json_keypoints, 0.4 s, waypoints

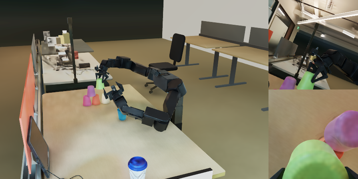R 608 -269 214, 42 32 -85, 55 -83 -5, 62. L 620 113 293, 19 -86 47, -93 0 38, 99. Base. Camera 1053 1737 878, -34 -88 -34, -93 36 0
{"right": {"points": [557.2, -307.9, 315.8, 585.3, -234.5, 216.1, 630.6, -303.4, 212.4]}, "left": {"points": [596.2, 216.3, 237.1, 564.5, 112.6, 315.7, 674.6, 113.2, 271.1]}, "base": [0.0, 0.0, 0.000]}

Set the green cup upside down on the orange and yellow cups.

{"right": {"points": [557.9, -314.0, 307.9, 587.5, -248.4, 204.4, 628.5, -313.9, 203.4]}, "left": {"points": [595.9, 215.5, 237.5, 563.6, 111.6, 316.0, 674.8, 112.3, 270.9]}}
